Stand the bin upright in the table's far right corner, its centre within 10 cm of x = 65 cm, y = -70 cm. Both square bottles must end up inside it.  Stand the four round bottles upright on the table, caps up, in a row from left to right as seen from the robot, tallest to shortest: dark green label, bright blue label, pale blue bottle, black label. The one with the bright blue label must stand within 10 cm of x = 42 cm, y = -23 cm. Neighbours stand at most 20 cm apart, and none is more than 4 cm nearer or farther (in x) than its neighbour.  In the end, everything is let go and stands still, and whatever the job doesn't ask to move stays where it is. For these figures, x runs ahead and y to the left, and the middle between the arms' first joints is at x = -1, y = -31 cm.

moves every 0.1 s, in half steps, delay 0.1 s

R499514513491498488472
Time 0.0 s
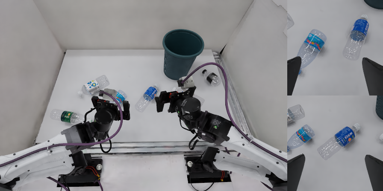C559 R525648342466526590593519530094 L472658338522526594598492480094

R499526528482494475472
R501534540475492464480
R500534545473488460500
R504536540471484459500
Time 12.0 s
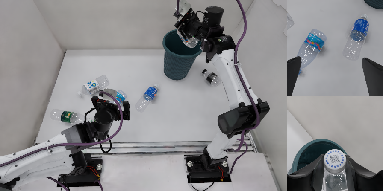C559 R540609412450517585564441549029 L472658338522526594598492480094

R485468502511492509490
R486472503510494506490
R491476504509496505490
R494482501505498503490
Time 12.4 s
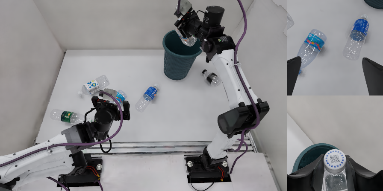C559 R538607412447512584564441549029 L472658338522526594598492480094

R497488501
R498492499
R501490498
R501492498
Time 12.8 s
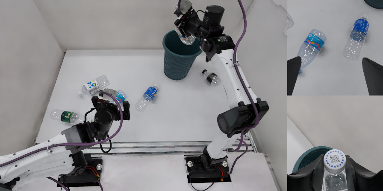C559 R538606413446511584565442549029 L472658338522526594598492480094

R501494498
hold
R501506498
R501506498
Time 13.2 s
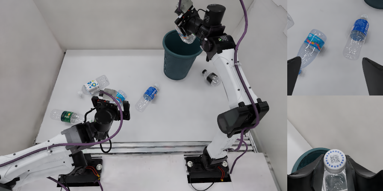C559 R538605412446510584565441549029 L472658338522526594598492480094

R501506498
R501506498
R501506498
R501506498
R501506498
R501506498
R500506500
R500506500
R500504500
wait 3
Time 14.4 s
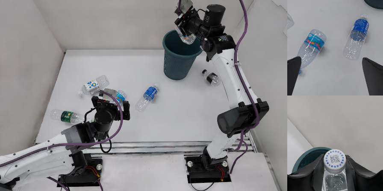C559 R538605412446511584565442549029 L472658338522526594598492480094

hold
R502524520493504507490
R505548538484506514490
R506556548482508517490
R508572559477510521490
R513568562478512524490
R516548554484512523490
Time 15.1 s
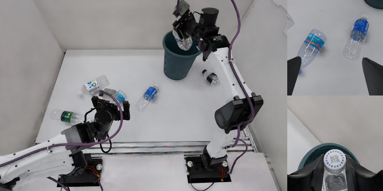C559 R538618419448519583570453555029 L472658338522526594598492480094

R516544554487514525490
R516538554489514526490
R513526551491514525490
R514534553490514527490
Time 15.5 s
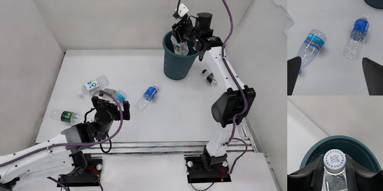C559 R539631426450525583576467556029 L472658338522526594598492480094

R516540554488514528490
R516534550491514525490
R516538550490514527490
R516542550490516527490
